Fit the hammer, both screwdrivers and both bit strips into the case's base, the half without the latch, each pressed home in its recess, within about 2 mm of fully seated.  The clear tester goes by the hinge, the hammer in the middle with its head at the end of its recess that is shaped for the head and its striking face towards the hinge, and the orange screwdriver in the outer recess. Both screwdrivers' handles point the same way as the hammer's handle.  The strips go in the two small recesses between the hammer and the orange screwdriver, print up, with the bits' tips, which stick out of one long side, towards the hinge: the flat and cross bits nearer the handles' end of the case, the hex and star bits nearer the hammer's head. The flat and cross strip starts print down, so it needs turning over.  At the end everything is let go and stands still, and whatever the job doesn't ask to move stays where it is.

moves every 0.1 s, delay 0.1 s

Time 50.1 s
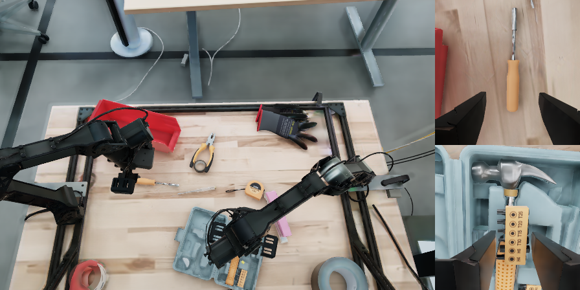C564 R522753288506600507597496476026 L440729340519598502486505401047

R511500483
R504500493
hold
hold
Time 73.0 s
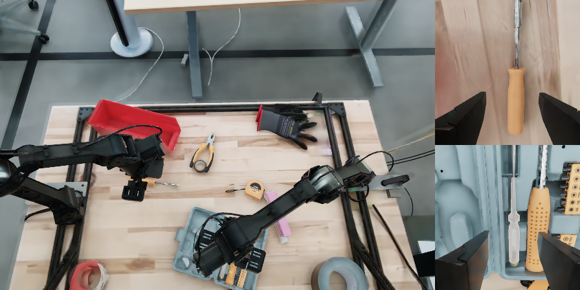C564 R508752281497600495595502470037 L443746340512599509485511402047

L500515500
L499503500
hold
hold
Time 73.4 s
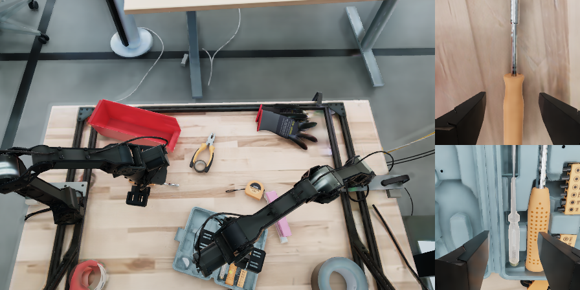C564 R508752281497600495595502470037 L443752339509599512484513402047

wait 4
L500505501500500500482
L501509502500500499482
L500512501500500500488
L500508500
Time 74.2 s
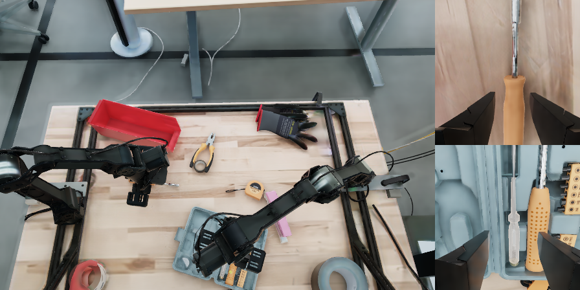C564 R508752281497600495595502470037 L443754340510599512485514402031

L500507501
L500507500
L500508500
L501506500
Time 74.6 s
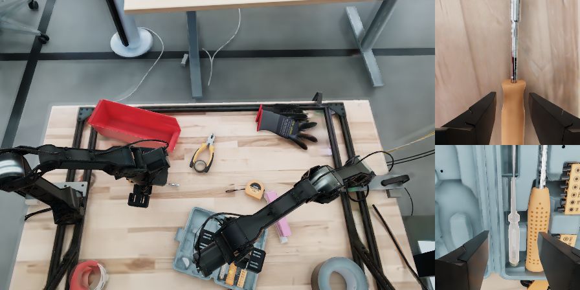C564 R508752281497600495595502470037 L443757340510599512485514402030

L500504501
L500502500500500500471
L499501500500500500471
L499501500500500500483
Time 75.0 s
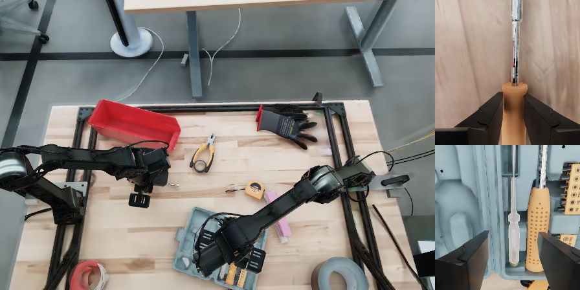C564 R508752281497600495595502470037 L444758340510599513485514402018

L499501500499500500483
L500500499499500500483
L499494499
L499489499
L500491500
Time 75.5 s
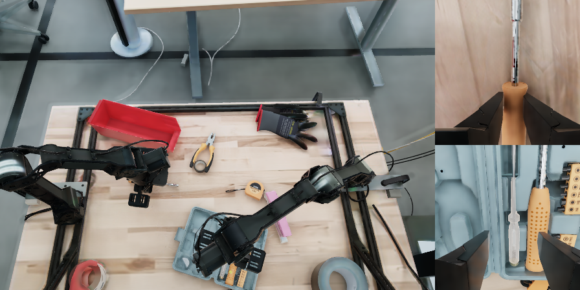C564 R508752281497600495595502470037 L443757340509599512485513402018

L501490499
L500487499
L500490499
L500496500
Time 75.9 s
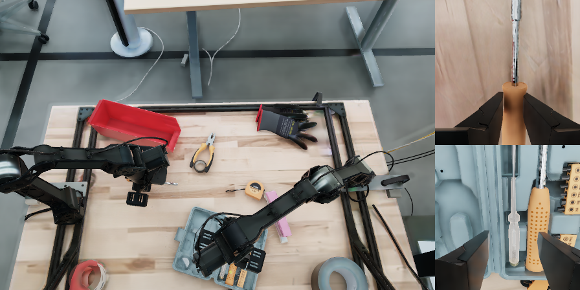C564 R508752281497600495595502470037 L443753339509599512485513402018

hold
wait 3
L503498500
L508497501500497500490
L516494503500493500490
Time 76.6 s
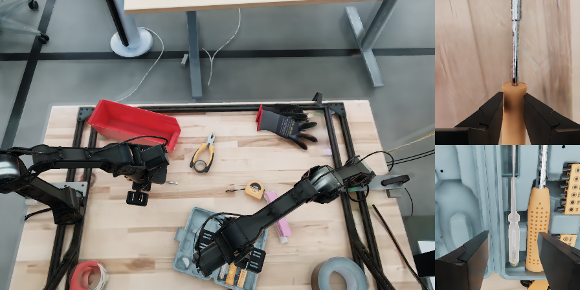C564 R508752281497600495595502470037 L444752340510599512486513402018

L523492504499490500490
L529491505499487500490
L534491504498484500490
L539492504499482500490
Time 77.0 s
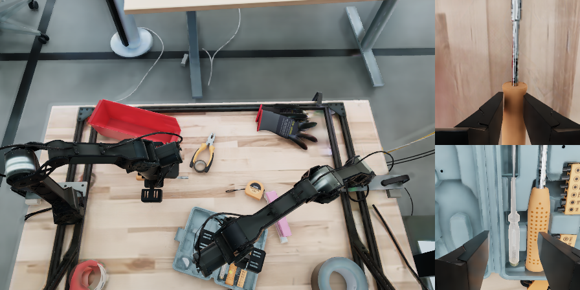C564 R508752281497600495595502470037 L454749342508599512500512401018

L542494503499481500490
L544496502499480500490
L544499501499480500490
L543502499500480500490
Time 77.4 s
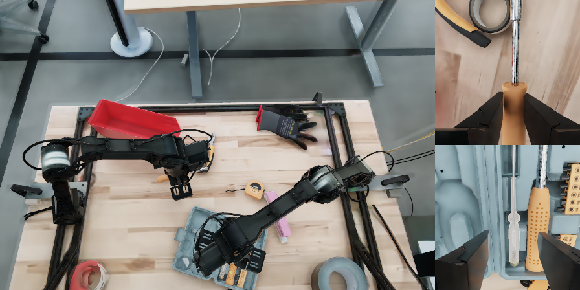C564 R508752281497600495595502470037 L472748343504599512527511404018

L540506497501479500490
L537508495501480500490
L533509495501482499490
L529510495501484499490
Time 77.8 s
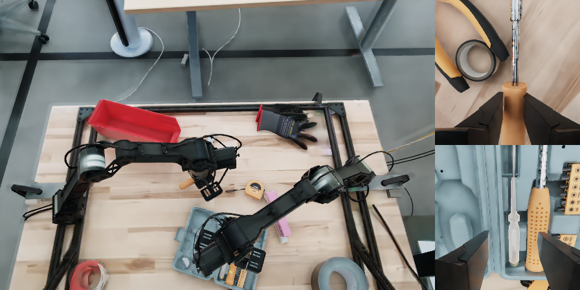C564 R508752281497600495595502470037 L488751343499599515552513416018

L524510494501486500490
L518509495501488500490
L513508496501491500490
L508505498500495500490
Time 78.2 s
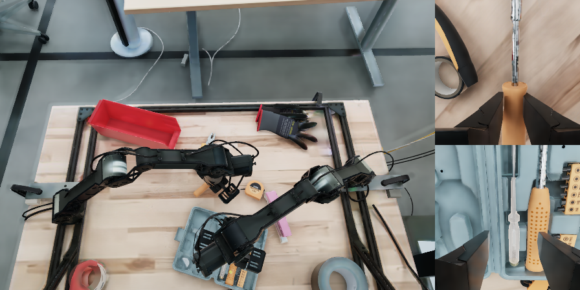C564 R508752281497600495595502470037 L498755341497599516567514428018

L502502500
hold
hold
hold
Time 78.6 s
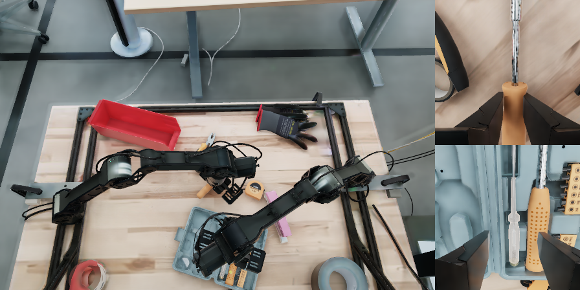C564 R508752281497600495595502470037 L498756341496599516569514429018

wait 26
L500503500
L500508500501500499490
L501508500
L501507500
L500502500500499500514
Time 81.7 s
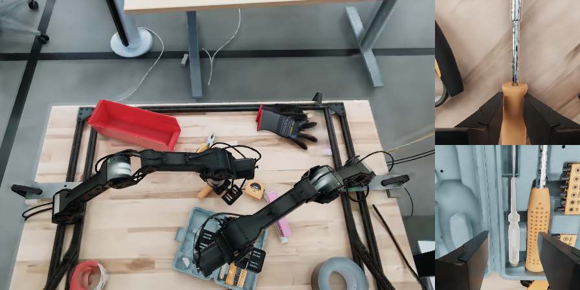C564 R508752281497600495595502470037 L499758341497599517569514429018

L499501500500499501511
L500501500500500500509
hold
hold
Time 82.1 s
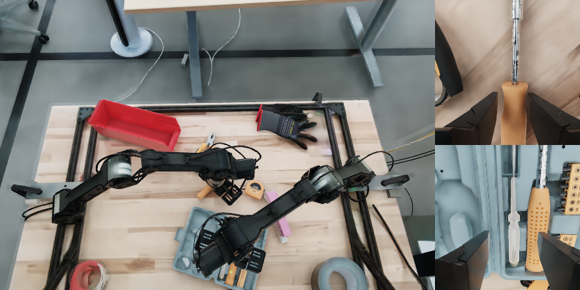C564 R508752281497600495595502470037 L499759341497599517569514429027

hold
L500494500
L500488499
L500485498
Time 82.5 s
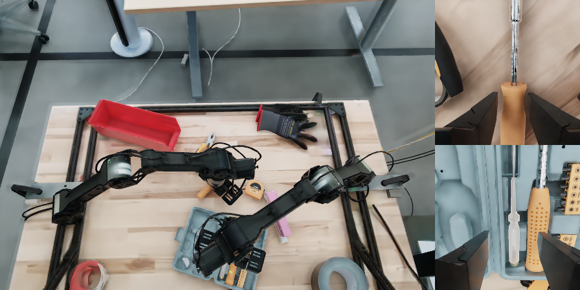C564 R508752281497600495595502470037 L499757341497599517569514429027

L500488498
L500489499
L500486499
L500484498
